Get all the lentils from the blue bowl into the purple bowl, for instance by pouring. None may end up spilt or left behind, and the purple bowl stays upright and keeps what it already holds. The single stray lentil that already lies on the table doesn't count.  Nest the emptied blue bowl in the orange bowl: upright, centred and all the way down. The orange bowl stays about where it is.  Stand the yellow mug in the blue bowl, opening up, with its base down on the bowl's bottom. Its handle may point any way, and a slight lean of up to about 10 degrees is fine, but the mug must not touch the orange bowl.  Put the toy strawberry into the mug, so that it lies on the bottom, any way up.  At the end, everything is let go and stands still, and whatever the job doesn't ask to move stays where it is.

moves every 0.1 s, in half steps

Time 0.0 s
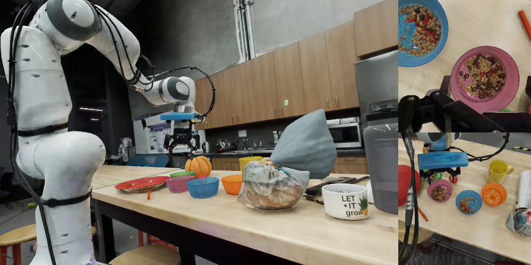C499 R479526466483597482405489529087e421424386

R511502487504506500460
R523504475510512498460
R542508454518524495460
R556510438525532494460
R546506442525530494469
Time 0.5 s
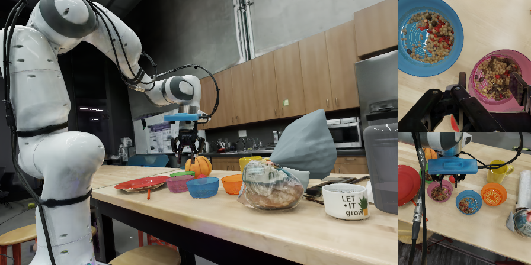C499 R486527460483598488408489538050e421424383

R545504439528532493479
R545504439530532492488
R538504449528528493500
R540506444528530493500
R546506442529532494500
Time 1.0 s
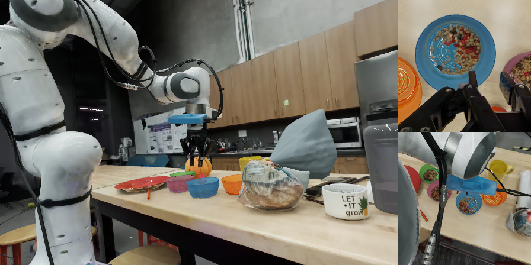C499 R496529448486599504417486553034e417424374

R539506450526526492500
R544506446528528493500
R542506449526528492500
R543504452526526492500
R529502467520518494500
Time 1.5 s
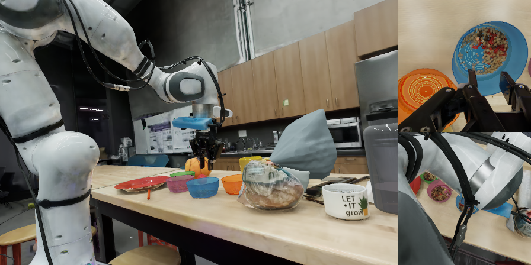C499 R504531438491598519427480565034e414425368

R524500474519516493500
R521500479516514494500
R523500480516512494500
R521502479513512495500
R520500481513510495500
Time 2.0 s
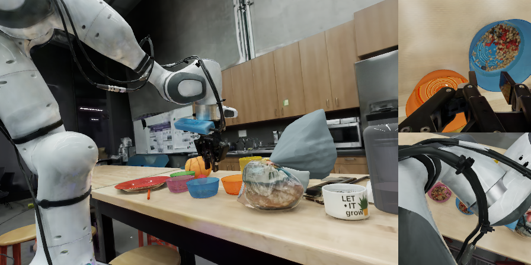C499 R508531433494596526432477570034e412426366

R517500484512508494500
R516500485512508494500
R515498487512508494500
R515498487512508494500
R511498492509504495500
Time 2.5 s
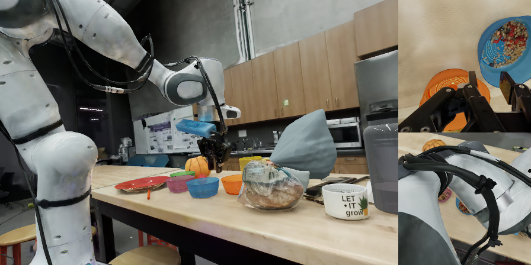C499 R511532431496595530436475572034e412426365

R507498495506502496500
R505498498506502496500
R504496500504502495500
R504496500504500495500
R504496500504500495500
hold
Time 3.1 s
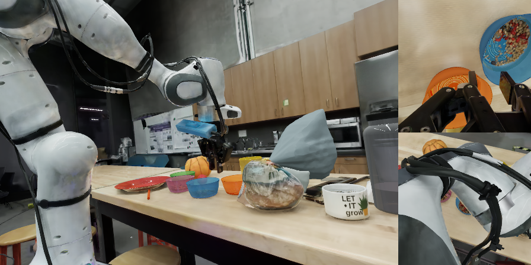C499 R512532431498595532436474572034e412426364

hold
hold
hold
hold
hold
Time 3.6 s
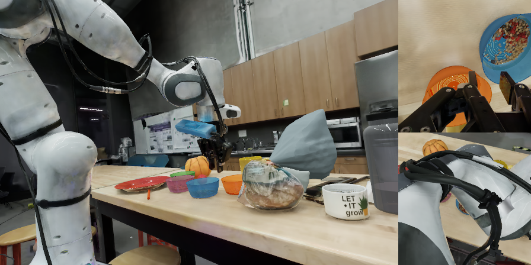C499 R512531430499594533435474572034e411426364

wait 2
R499510502
R496518503
R495534506
R494542508
R494546508
R496544509
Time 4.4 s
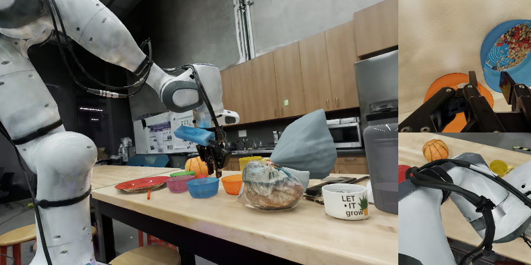C499 R510536431499594533436474572034e412426364

R497538510
R499532511
R501528512
R501526512
R501526512
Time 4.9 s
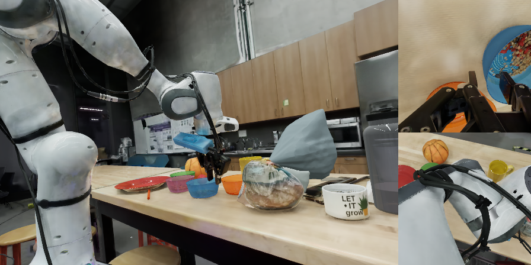C499 R509541431499594533436474572034e413426366

R500524509
R502520510
R503514508
R503508508
R503506508
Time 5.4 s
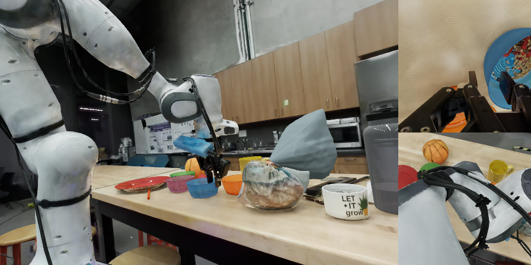C499 R509543431499594533436474572034e415425367

R503506508
R503506508
R504506506
R505504504
R505502503
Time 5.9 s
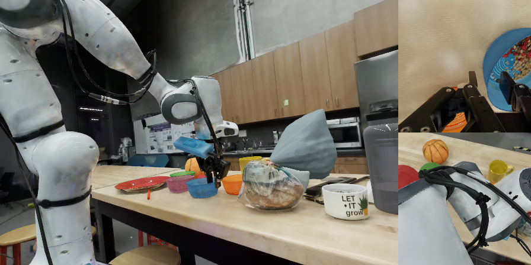C499 R509544432499594533435474572034e416425367

R506498501
R506496501
R504496500
hold
hold
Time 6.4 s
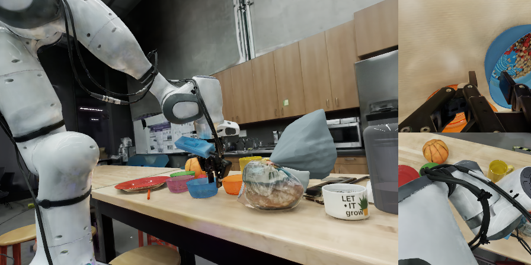C499 R510544432499595533435474572034e416425368

hold
hold
hold
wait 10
R500500500500500500466
R500498500500500500466
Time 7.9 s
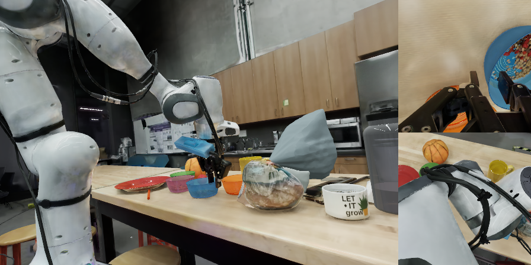C499 R509544432498595533435474572025e416425368

R500498500500500500469
R500498500500500500479
R500500500500500500489
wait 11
R499482502
R499462502
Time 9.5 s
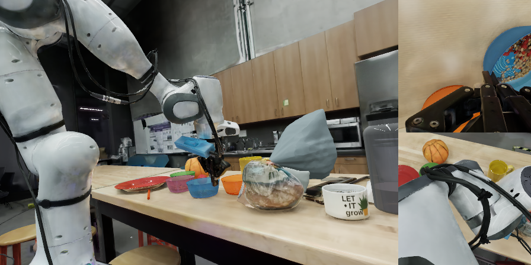C499 R509544432498595533435474572002e416425368

R493442510488492497498
R490426517477486491498
R485424522466482488498
R483428525459478485498
R486434524455478483498
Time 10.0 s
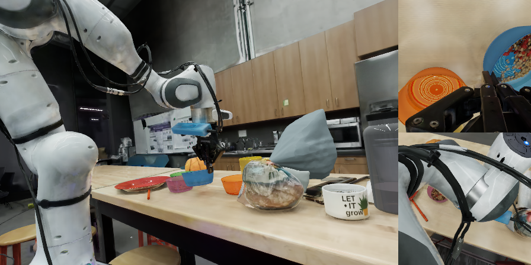C499 R506533438499598519426487566002e412425368

R490440522455476483498
R491444523453476482498
R494446522453476482498
R494450526453476482498
R495454533453476482498
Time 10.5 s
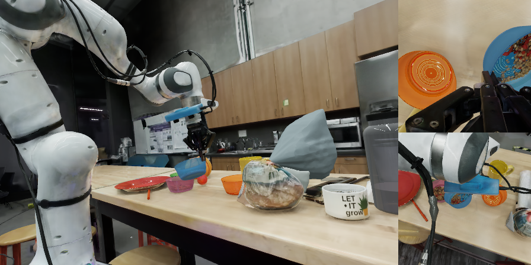C499 R502523443507599493415510552002e410425372

R495460538455478483498
R497468539459480483498
R501474536465484485498
R507482523475490488498
R508482520478494490498
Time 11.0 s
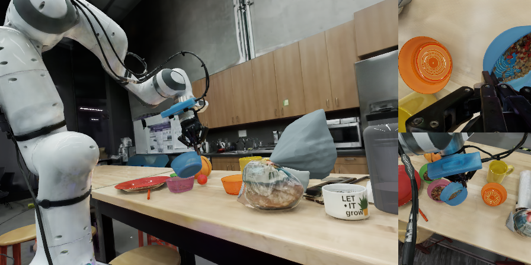C499 R499519450515595475411524538002e412424378

R508484515482494491498
R506482516483494490498
R503482517483494490498
R503482517483494490498
R502482519483492490498
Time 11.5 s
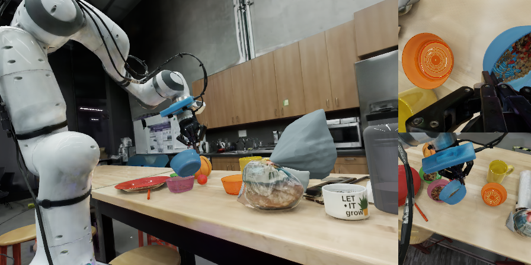C499 R498517452519593468409529531002e414424382

R506484516485494489498
R508486511489498490498
R508490506493500492498
R510490503495500493498
R511490501495500493498
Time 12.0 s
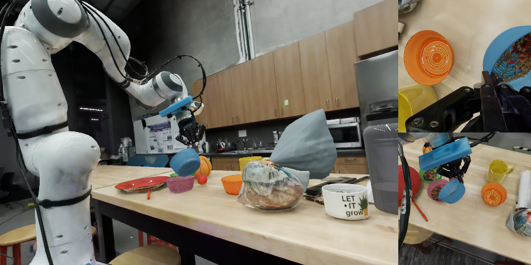C499 R498516454521591465409531528002e415424384

R509490500495500493497
R505492503496502494498
R503496504
hold
hold
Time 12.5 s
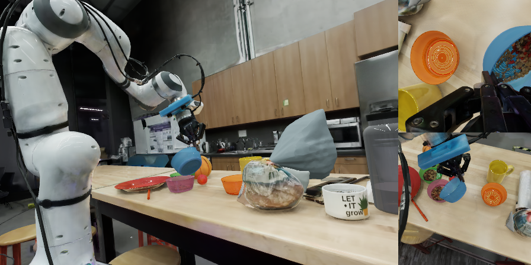C499 R498515454523590463410535528002e415424384

hold
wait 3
R498500504495500496497
R495500506488500492498
R490500517476502484497
R485500526468502478498
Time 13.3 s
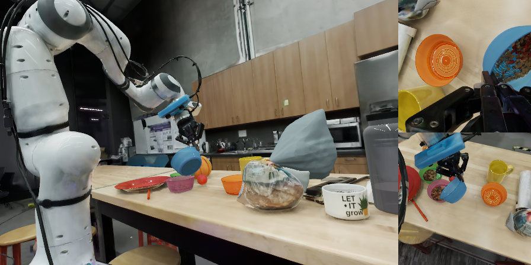C499 R498515454527586456412541526002e416424387

R483502536464502474497
R483504541462504473497
R485504541459504474498
R487504540459504474498
R487506540458502476498
